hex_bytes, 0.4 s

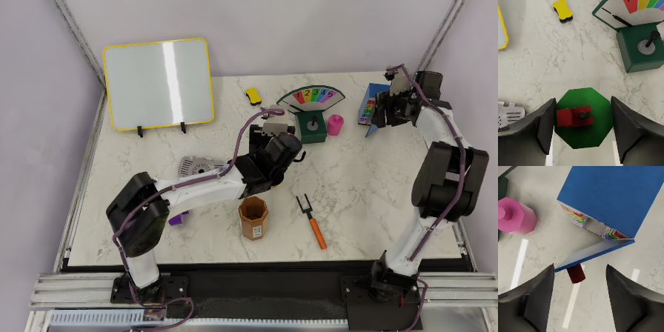R 383 845 649, -22 69 69, 96 2 29, 55. L 35 779 524, 4 36 93, 100 3 -5, 59. Camera 963, -3 87 50, 100 3 0

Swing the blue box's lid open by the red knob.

7C67D37F155D7D7A6F5B97F28037FC8057F780DC91
